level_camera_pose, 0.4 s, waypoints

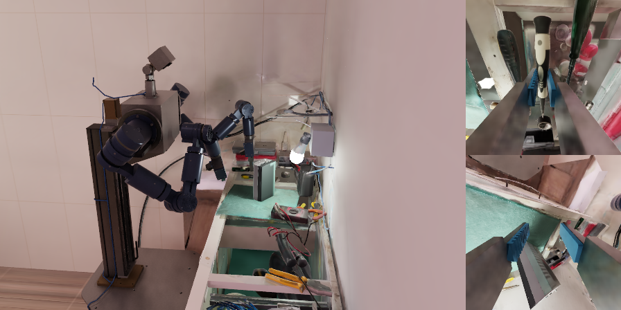R -48 713 1703, 16 81 57, -24 -53 82, 41. L 96 799 2004, 8 100 -1, 9 0 100, 13. Camera 845, 0 34 94, 100 0 0
R488678676516581557476447582041 L524700751508600499509500600013

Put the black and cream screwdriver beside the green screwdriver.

R488679675516581556476448582041 L523702751508600499509500600000
